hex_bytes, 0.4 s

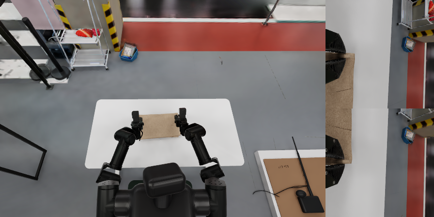R 157 1282 670, -7 66 74, 100 1 8, 9. L -165 1281 642, -6 66 75, 100 -1 9, 9. Camera 1353, 2 87 50, 100 -3 0

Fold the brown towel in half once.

7BA8088B48017647FBFFF7C48058B87F87607FFFFF
